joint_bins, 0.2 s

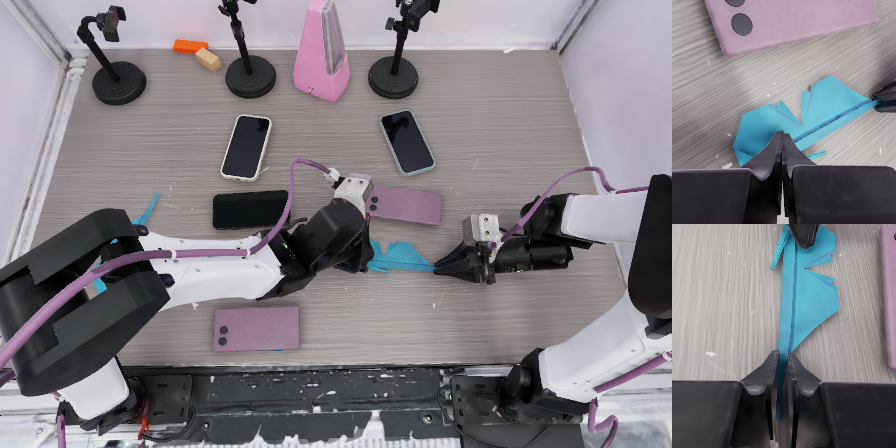R joints -13 106 40 -47 -65 -113, 218 -211 19, 2 92 -39, 100 -4 -3, 9. L joints -56 110 53 16 -4 -39, 247 -81 22, 47 -58 -67, -38 -82 44, 0. Camera 15 -13 709, 38 -1 -92, 0 -100 1

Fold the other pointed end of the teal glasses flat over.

129 126 127 130 129 131 2 128 128 128 128 128 128 0
